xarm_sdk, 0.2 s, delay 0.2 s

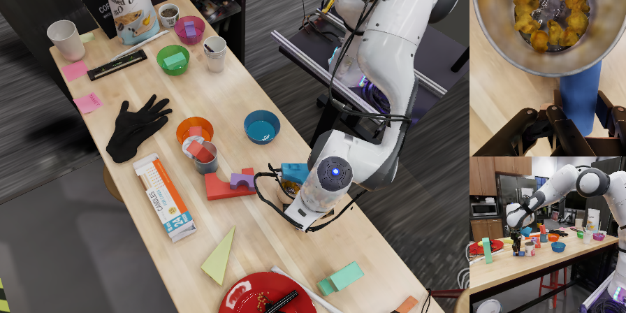R 599 287 26, -1 -3 -100, -72 69 -2, 38. Camera 934 366 976, -31 -33 -89, -74 68 0
arm.set_servo_cartesian([599.4, 286.8, 26.0, -179.1, -1.7, -133.6])
arm.set_gripper_position(370)

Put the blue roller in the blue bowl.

arm.set_servo_cartesian([600.1, 290.9, 20.3, -179.7, -0.1, -133.5])
arm.set_gripper_position(0)
